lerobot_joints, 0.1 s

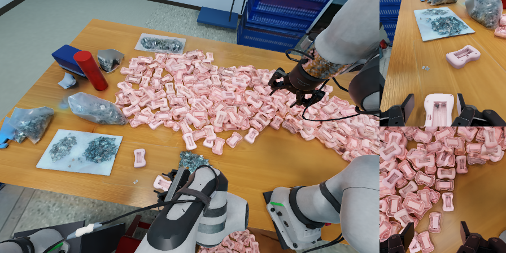R joints 45 -46 -17 -150 -27 105 90, 331 -392 330, 17 -19 -97, -76 -65 0, 71. L joints -116 45 33 -106 9 102 -145, 163 55 41, 43 69 -58, 85 -53 -1, 67. Camera 64 4 710, 46 -15 -88, -16 -98 9
{"right_j1.pos": 45.2, "right_j2.pos": -46.4, "right_j3.pos": -16.8, "right_j4.pos": -150.1, "right_j5.pos": -27.2, "right_j6.pos": 105.4, "right_j7.pos": 89.9, "right_grip.pos": 79, "left_j1.pos": -115.6, "left_j2.pos": 45.1, "left_j3.pos": 33.1, "left_j4.pos": -106.4, "left_j5.pos": 8.8, "left_j6.pos": 101.6, "left_j7.pos": -144.8, "left_grip.pos": 75}

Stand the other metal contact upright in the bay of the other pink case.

{"right_j1.pos": 45.2, "right_j2.pos": -46.4, "right_j3.pos": -16.8, "right_j4.pos": -150.1, "right_j5.pos": -27.2, "right_j6.pos": 105.4, "right_j7.pos": 89.9, "right_grip.pos": 80, "left_j1.pos": -115.6, "left_j2.pos": 46.2, "left_j3.pos": 32.8, "left_j4.pos": -104.7, "left_j5.pos": 9.0, "left_j6.pos": 100.7, "left_j7.pos": -144.6, "left_grip.pos": 74}
